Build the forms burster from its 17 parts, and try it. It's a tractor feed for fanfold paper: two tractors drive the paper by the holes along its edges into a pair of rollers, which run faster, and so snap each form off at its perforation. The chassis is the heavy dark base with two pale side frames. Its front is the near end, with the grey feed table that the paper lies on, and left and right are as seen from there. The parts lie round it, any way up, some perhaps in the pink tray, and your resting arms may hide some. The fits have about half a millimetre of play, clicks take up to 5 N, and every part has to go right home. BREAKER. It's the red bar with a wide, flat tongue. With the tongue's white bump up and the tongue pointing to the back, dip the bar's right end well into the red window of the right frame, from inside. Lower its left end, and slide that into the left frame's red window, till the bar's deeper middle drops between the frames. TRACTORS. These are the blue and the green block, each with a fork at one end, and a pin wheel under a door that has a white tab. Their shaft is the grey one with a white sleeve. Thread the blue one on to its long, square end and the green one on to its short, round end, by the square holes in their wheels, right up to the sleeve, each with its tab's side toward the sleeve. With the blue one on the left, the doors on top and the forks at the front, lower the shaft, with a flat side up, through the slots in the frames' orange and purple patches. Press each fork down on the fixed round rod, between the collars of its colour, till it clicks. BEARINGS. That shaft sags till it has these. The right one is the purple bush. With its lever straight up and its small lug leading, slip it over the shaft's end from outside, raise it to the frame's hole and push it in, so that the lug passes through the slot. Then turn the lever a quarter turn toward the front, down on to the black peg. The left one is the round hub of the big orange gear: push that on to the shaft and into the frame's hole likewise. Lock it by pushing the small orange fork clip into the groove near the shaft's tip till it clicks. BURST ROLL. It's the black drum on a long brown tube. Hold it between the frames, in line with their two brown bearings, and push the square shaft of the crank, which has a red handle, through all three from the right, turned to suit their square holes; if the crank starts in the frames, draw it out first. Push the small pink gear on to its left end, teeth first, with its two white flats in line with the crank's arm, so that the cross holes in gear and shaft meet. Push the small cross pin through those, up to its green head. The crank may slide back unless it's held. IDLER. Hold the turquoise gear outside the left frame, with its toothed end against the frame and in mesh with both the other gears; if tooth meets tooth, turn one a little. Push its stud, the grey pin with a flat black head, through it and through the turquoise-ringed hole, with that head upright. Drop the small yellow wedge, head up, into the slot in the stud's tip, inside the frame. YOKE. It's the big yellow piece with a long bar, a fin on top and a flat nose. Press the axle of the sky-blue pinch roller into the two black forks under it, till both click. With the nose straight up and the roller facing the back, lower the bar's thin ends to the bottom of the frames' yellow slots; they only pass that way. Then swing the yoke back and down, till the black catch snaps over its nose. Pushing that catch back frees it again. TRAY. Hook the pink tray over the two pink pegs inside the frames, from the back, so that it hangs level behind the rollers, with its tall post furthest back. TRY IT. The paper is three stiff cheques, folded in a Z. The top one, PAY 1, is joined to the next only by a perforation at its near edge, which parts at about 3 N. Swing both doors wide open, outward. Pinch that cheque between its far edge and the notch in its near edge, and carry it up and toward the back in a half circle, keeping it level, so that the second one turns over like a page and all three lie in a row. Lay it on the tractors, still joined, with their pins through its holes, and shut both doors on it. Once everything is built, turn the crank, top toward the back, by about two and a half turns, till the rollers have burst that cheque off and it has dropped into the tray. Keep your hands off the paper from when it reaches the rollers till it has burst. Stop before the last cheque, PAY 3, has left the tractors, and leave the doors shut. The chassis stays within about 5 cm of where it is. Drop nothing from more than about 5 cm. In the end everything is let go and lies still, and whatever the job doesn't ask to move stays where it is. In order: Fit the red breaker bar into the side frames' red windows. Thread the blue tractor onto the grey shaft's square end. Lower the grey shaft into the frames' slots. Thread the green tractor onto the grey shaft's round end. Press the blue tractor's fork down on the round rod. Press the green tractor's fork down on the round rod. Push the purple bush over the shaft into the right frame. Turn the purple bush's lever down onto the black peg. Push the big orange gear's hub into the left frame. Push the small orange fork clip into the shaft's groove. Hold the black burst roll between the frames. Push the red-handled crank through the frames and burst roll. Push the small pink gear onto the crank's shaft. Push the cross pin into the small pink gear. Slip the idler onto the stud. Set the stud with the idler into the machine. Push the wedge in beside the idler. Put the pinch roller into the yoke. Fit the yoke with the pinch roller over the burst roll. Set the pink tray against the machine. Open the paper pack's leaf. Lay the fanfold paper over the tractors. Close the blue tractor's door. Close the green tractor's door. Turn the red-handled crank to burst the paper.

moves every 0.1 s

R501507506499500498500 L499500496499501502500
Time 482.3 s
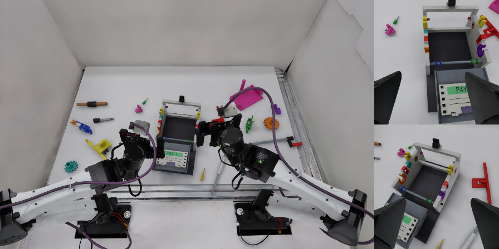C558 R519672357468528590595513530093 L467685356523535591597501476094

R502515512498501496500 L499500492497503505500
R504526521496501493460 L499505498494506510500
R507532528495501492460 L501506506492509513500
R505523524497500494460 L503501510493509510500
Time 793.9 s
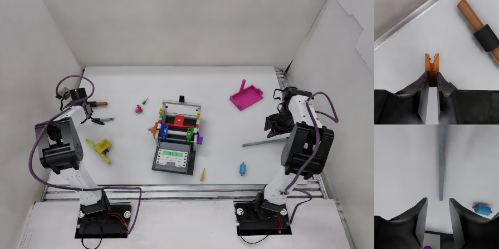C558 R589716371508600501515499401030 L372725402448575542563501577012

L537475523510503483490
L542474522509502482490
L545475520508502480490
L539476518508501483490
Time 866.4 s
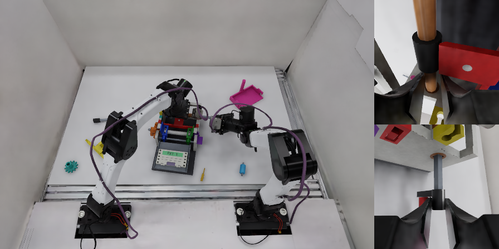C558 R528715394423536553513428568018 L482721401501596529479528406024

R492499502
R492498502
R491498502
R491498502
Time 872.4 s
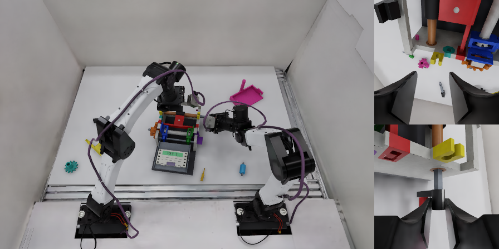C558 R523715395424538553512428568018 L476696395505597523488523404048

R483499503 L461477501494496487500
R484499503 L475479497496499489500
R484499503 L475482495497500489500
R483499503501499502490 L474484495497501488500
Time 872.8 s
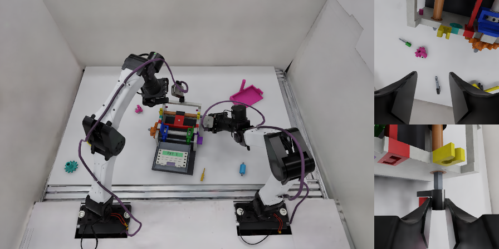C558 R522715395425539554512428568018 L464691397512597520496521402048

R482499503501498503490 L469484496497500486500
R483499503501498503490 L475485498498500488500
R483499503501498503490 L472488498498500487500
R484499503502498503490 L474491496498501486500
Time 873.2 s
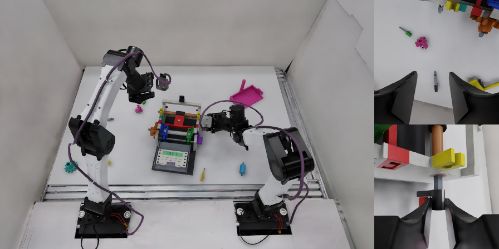C558 R521715395426539554512428569017 L452688398520596520503520402048

R483499503502498503490 L470492495498501484500
R484499503502498503490 L478490496499500486500
R483499503501497503490 L476491499501499485500
R483499503501497503490 L477494500502500483500
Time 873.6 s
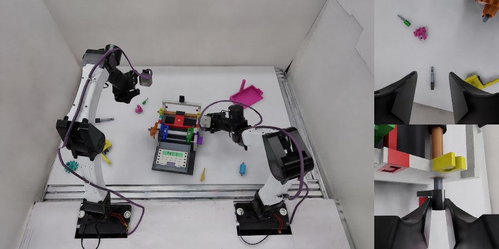C558 R520715395426539554512428568017 L441686398529594519510517402048

R482499503501497503490 L474497501502500480500
R485499503502497503490 L469500508504498478500
R486499503502498503490 L469503512506497477500
R487499502502497503490 L478506512506498478500
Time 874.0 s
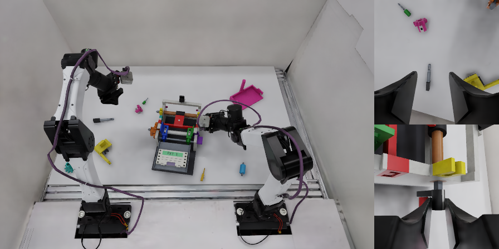C558 R519715395426539554512428569017 L427689399542588521520514403048

R487499502502497503490 L485511515507499478500
R488499503502497503490 L488514518508499478500
R489499502502498503490 L488520519507499478500
R494498502501498503490 L489527520506499478500
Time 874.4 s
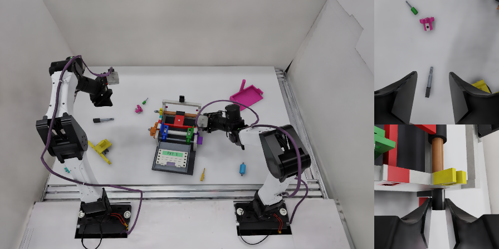C558 R516715396424538553512428568018 L420694402554580527528514405048

R497499501 L489534521505498478500
R499499501 L490544521503498477500
R499499501 L497536517503500481500
R499499501 L501535517504499482500
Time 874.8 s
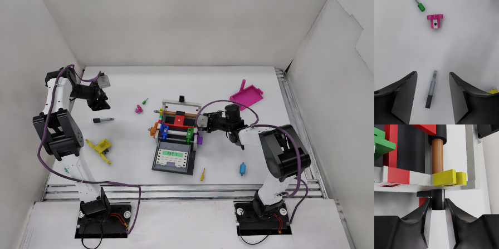C558 R516715396424537553512428568018 L414704406563571531535510407048

R499499501 L504535515505499482500
R499499501 L503541515505497480500
R499499501 L504534513504498483500
R499499501 L514532513503498486500
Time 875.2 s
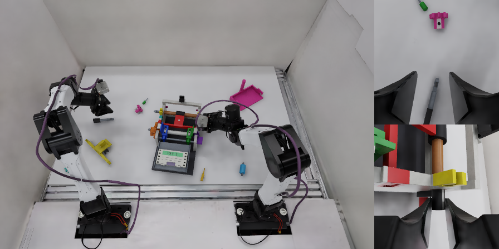C558 R516715396424537553512428568017 L414715409570563535538509408048

R499499501 L527526514503498489500
R499499501 L536525513503499489500
R498499501 L535517512503500491500
R499499501 L532506514504501492500
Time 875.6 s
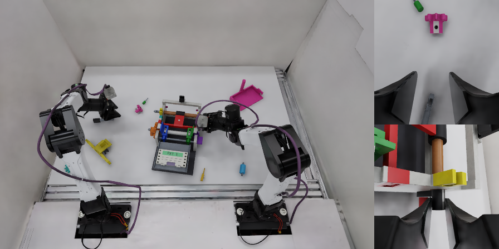C558 R516715396424537553512428568017 L421724410571560536540507409048

R499499501 L526501514504500493500
R499499501 L525501510503500493500
R498499501 L525503507502501493500
R499499501 L523502505502501494500
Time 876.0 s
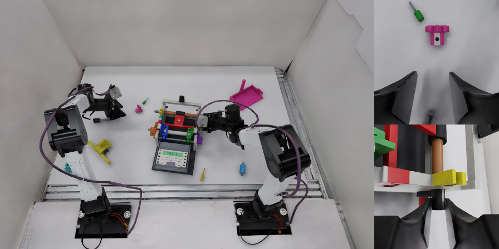C558 R516715396424537553512428568017 L426727413572558538541508409048

R499499501 L520499505502501494500
L518500504502501495500
R499499501 L517499504501501495500
R499499501 L517499503502502495500
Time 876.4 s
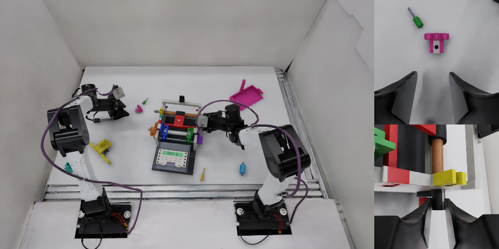C558 R516715396424537553512428568017 L429728414572557539542508409048

R499499501 L516500502501502496500
R498499501 L514500501501502496500
R499499501 L511499500500502496500
R499499501 L509499499500501496500
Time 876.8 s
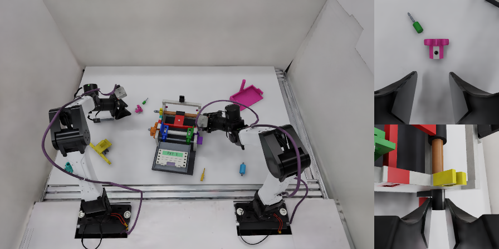C558 R516715396424537553512428568017 L431728415573557539541509409048

R498499501 L508500499500501496500
R499499501 L508500498500502496500
R499499501 L508499499500502496500
R499499501 L508499499500502497500
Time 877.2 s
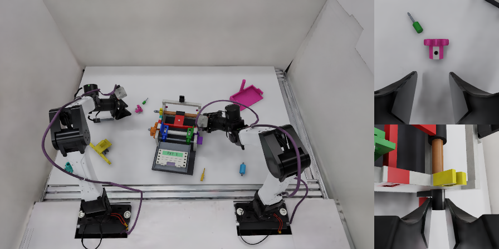C558 R516715396424537553512428568017 L431728415573556539542509410048

R499499501 L507499499500502497500
L506499499500502497500
R499499501 L503501498
R499499501 L501501499
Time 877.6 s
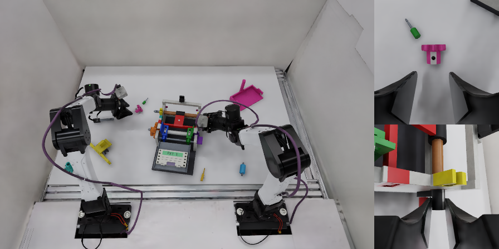C558 R516715396424537553512428568017 L433727415575554538540508409048

R499499501 L500503499
R499499501 L499503499
R498499501 L498503499
R499499501 L498503499
R499499501 L499503499
L499503499
R499499501 L499503499
R499499501 L498503500
R499499501 L498503500
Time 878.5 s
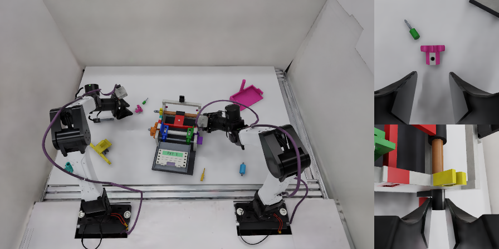C558 R516715396424537553512428568017 L433727414576554538540508409048

R499499501 L499503500
R498499501
R499499501
R499499501
R499498500 L504502503499499501500
R500498500 L509505505
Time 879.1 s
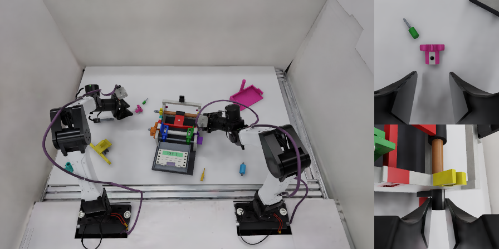C558 R516715396424537553512428568017 L434728414576554537540507409048

L512508507498499502500
L514510509
L511508508498499503500
L507506510
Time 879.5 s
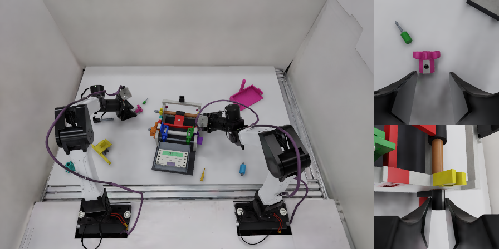C558 R516715396424537553512428568017 L438731414576555534539503408048

L504503511501498503500
L504502513502498503500
L505502513503499503500
L506501513503499503500
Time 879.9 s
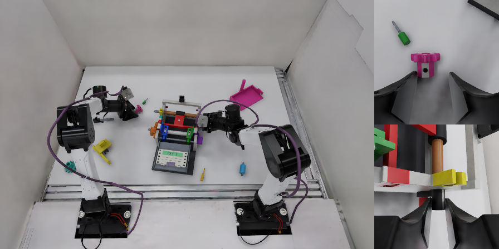C558 R516715396424537553512428568017 L439733415576555534539502408048

L507501514503499503500
L504499513503498503500
L502498512503498503500
L500496511503498503500
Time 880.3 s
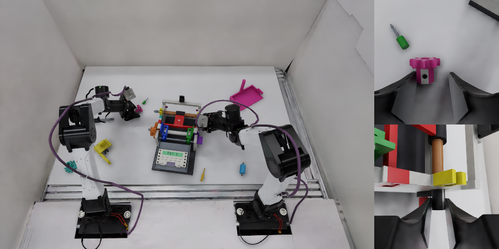C558 R516715396424537553512428568017 L441734416576555534539503408048

L499496510503498503500
L499497510502498502500
L499497509502498502500
L500497508502499502500
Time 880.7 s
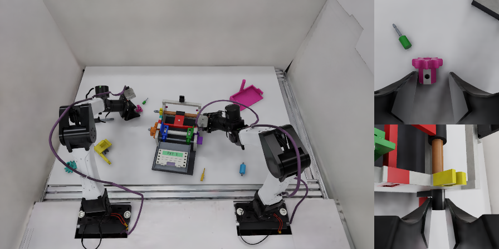C558 R516715396424537553512428568017 L441734417575555535540503409048

L500496507
L500496506
L500498503
hold
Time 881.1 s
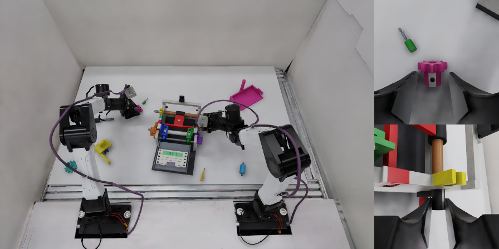C558 R516715396424537553512428568017 L441733418575556537540506409048

hold
hold
L500500499500500500460
L500500499500500500460
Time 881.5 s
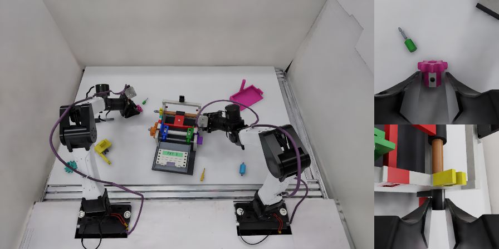C558 R516715396424537553512428568017 L441733418574556537540506409030

L500500499500500500464
L500500499500500500479
L500500499500500500479
L500500499500500500479
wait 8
L500492499
L500483499
L502474499499504504490
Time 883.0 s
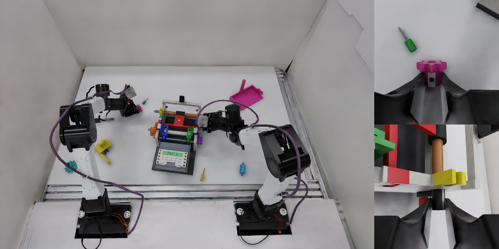C558 R516715396424537553512428568017 L441733418574556536540505409023

L503466499499508508490
L506464499500514514490
L508470494499519517490
L509484482496522518490
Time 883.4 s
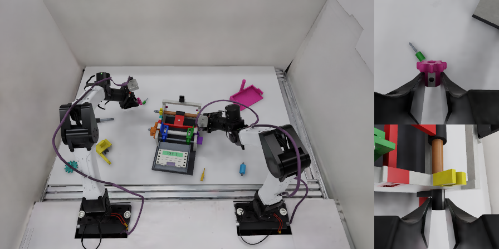C558 R516715396424537553512428568017 L443721421571563531529513405022

L508498473492524518490
L506507464489525517490
L505506460488526516490
L507498457489528514490
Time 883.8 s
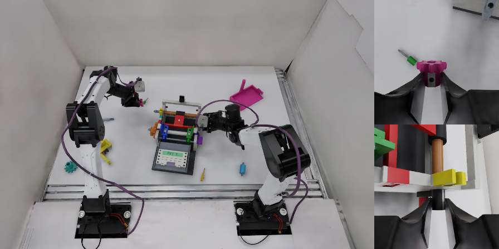C558 R516715396424537553512428568017 L445721416565575513505513401023

L508492457490527512490
L506493462491522509490
L508497467491515506490
L509500474492510504490
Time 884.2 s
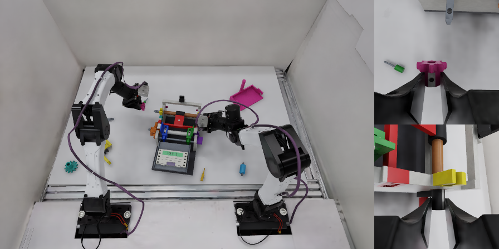C558 R516715396424537553512428568017 L448719408559581498486509401022

L511501480494507502490
L512500485495505501490
L511499488496504501490
L509499489496502501490
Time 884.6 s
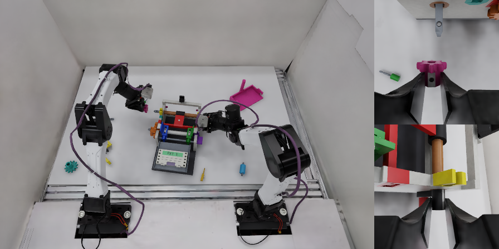C558 R516715396424537553512428568017 L452719406558581495481507402022

L508499489496501501490
L508499490496501500490
L507499491496500500490
L504497492497500500490
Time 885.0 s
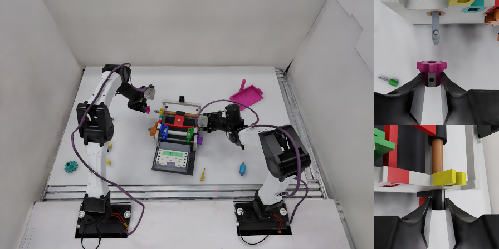C558 R516715396424537553512428568017 L454720405558581493480506402022

L502497493497500500490
L501497493
L501497493
L501497493
L500497493
L500497494
L500497494
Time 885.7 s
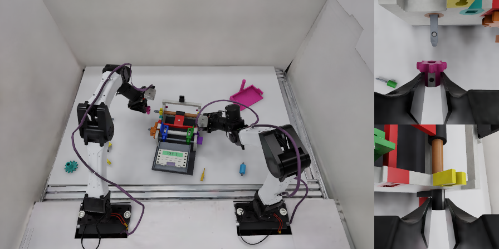C558 R516715396424537553512428568017 L454720404558581492480504402022

L500497496
L500497498
L501497500
L501497501
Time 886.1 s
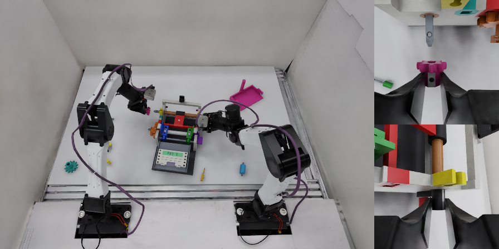C558 R516715396424537553512428568017 L454720403557581490480502402022

L501497502
L500497502
L500497502
L500498502
L500498502
L500498502
L500498502
L500498502
L500498502
L500498502
L500498502
L500498502
L500498502
L504497502
L507497501
L507498501
L509498501500500499490
